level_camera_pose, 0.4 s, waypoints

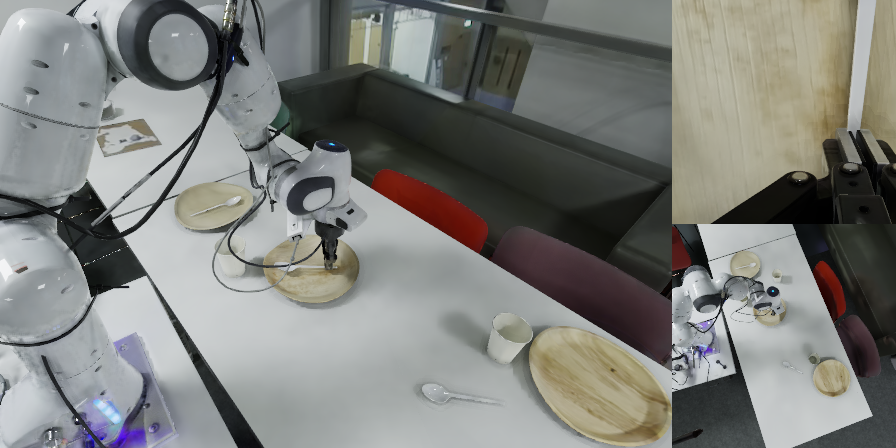R 3 713 731, 0 100 -2, -11 2 99, 5. Camera 740, 2 62 79, 100 -3 0
R501678433500600498489502599005

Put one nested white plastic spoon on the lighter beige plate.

R500678433500600500489500599000
